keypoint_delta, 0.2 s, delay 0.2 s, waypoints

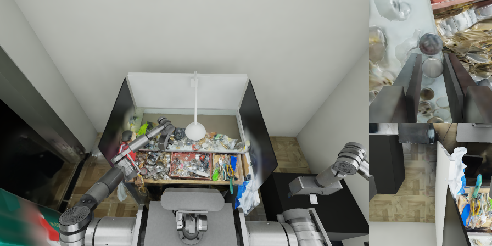R 512 832 266, 0 100 2, -100 0 1, 80. L -132 1110 696, 1 100 2, -29 2 -96, 14. Camera 1143, 0 77 64, 100 0 0

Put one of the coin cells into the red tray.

R500502499501500499501500499 L579509449511500518510497507
